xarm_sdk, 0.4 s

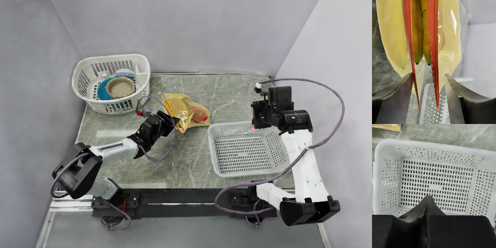R 251 -277 271, 62 12 -77, 19 -98 0, 0. L 326 49 143, 83 -38 -41, 19 -50 85, 46. Camera -174 12 962, 51 -2 -86, -1 -100 1
right.set_servo_cartesian([250.5, -276.8, 271.5, -179.8, -39.5, 10.9])
right.set_gripper_position(0)
left.set_servo_cartesian([325.5, 48.7, 143.1, 115.9, -19.8, 55.7])
left.set_gripper_position(452)

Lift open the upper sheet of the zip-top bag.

right.set_servo_cartesian([250.5, -276.8, 271.5, -179.7, -39.5, 10.8])
right.set_gripper_position(5)
left.set_servo_cartesian([341.1, 42.3, 159.5, 112.5, -20.2, 56.8])
left.set_gripper_position(451)
